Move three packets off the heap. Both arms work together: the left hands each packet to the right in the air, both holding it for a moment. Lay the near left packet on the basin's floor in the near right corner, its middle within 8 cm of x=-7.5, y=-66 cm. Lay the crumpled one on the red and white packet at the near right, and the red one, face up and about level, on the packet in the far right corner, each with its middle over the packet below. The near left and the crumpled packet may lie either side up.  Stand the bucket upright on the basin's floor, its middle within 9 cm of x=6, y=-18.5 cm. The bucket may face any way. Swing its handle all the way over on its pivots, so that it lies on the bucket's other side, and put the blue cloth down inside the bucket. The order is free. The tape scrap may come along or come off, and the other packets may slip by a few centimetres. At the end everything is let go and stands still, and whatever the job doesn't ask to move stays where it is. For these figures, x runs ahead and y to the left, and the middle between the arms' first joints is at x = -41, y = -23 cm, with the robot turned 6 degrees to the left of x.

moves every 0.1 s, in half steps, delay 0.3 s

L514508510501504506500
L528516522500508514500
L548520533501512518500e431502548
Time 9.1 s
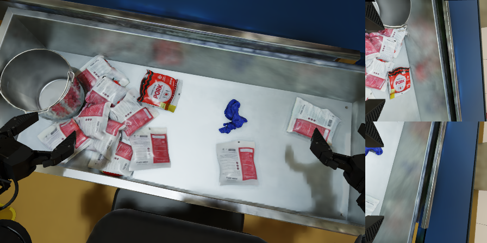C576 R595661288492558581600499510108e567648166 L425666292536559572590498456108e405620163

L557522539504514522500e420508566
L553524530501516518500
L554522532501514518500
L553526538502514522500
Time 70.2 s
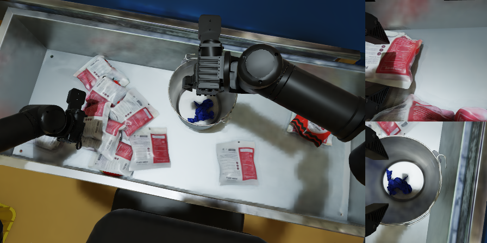C576 R519682320501598520600500495076e585608261 L384741305436576512574565486070e385626257

hold
hold
hold
R507492491504508513500 L492496501502502514500
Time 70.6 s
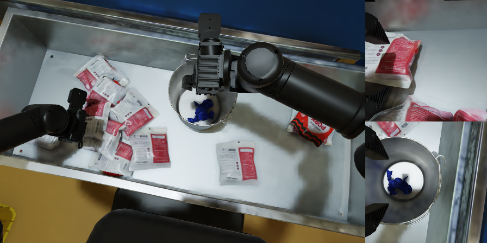C576 R519681320501598520600500495076e586605262 L384741305434574512573567486070e386627257

R513484482508516527500 L482492503506502527500
R520482474509520531500 L477496496504500526500
R516482473507520531500 L468496489504498522500
R516480473507520531500 L460494488502498514500
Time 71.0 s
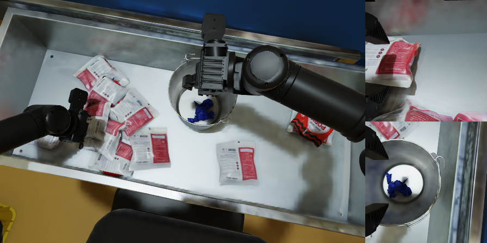C576 R519680319495597523599507492076e590606259 L383740306429569514568572487070e387628257

R518480473509520531500 L449492488500500510500
R518482473509520531500 L437482488499500508495
R518484471507518531500 L429474487500498510493
R520482472507518531500 L425462488500498512482
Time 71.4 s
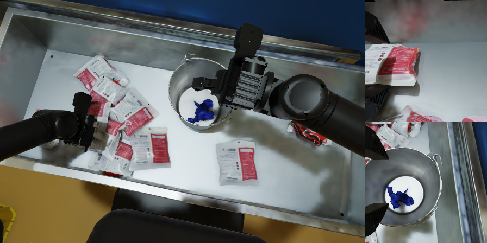C576 R522676315477592531593530479076e604609246 L381739305423562515561578489073e389631257

R520482472509520529500 L419454489500498514482
R520484470507520529496 L419452489501498516465
R517484469507520531500 L419452487499496518466
R522484472507520531500 L421462487499496520460
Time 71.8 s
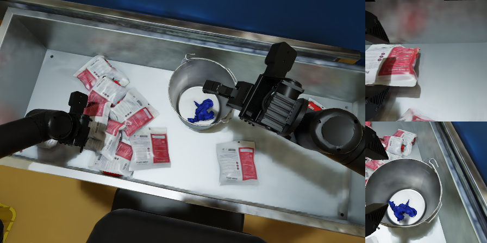C576 R525672310462583541580552469076e615609230 L380737305426565517564576488073e386628256

R519486469507520529500 L423470488499496520460
R520486470507520529500 L440482490498496514460
R515486469507518531500 L502502500500500500460
R520486470507520529500 L502502500500500500461
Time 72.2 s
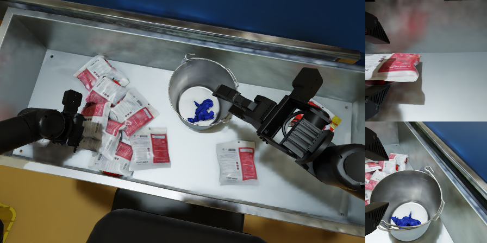C576 R529667305450568554558572463073e622604214 L368730303420558515557581489055e383624255

R519488469505520530500 L500500500500500500471
R517488467505518530500 L500502498500500500478
R519490469505518530500 L500502498500500500479
R518490471505518528495 L500502498500500500479
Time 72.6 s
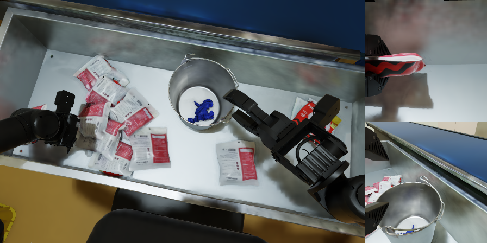C576 R532662301445551566534586462073e625598203 L368730304420558515557581489022e382624255

R514494475504514524495
R509496478503512518500
R506500485500506510500
R502500488499504508500
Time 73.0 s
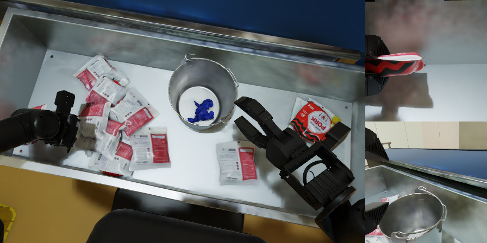C576 R535658297445538574514592463071e627593197 L368730304420558515557581489021e382624255

R505496493502506510500
R504498489502506510500
R504496489502506510500
R506496489502506510500
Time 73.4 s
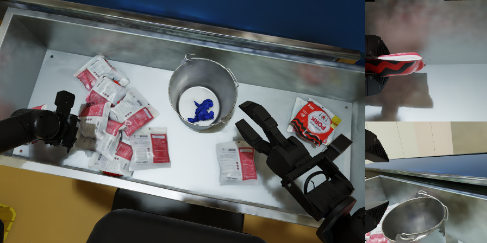C576 R537657295446532578504593465068e627591195 L369730304420558515557581489021e382624255

R504496489502506510500 Le499492508
R501500492501504506500 Le499492508
R499502496
hold
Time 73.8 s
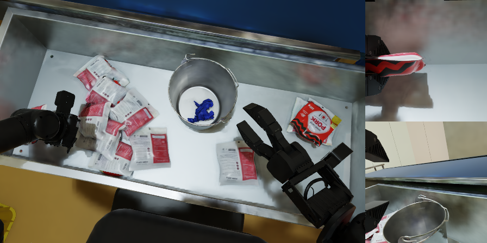C576 R538656293447526581496594467068e627591194 L369730303420558515557581489021e382624255

hold
hold
L516468501499498496490
L533438503499498494490
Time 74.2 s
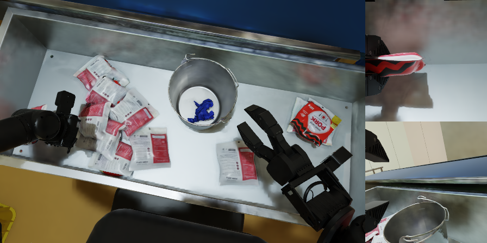C576 R538656293448525582494594467068e627590193 L369730303420558516557581489021e381622256

L545418517503500491490
L550418518504500489490
L545426517505496479490
L539434518505492469490
L537436516506490465490
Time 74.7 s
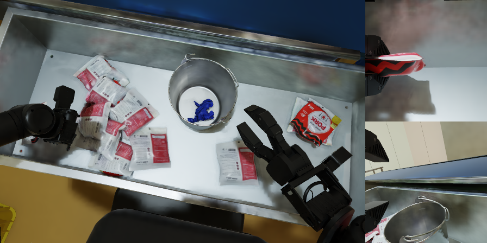C576 R538656293448525582494594467068e627590193 L375720302423562513561578489021e377616255

L540436520506490465490
L544436519506492465490
L542436520506492465490
L544440519506490465490
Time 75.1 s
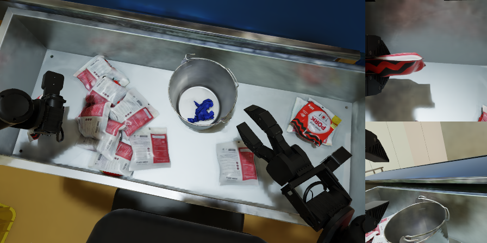C576 R538656293448525582494594467068e627591193 L385707304441580509580560496021e371602252

L546440519506490465490
L552442518506490465490
L554444520506490465490
L562448518506490463490
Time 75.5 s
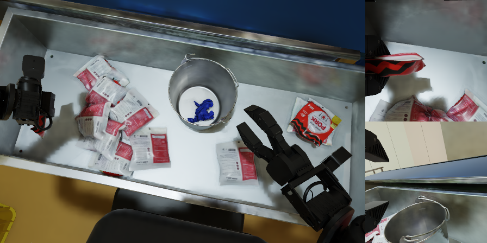C576 R538656293448525582494594467068e627591193 L393697305460592507592539502021e367594247

L566448518506490465490
L568454517505492467490
L568458517505492469490
L547468515505494479490
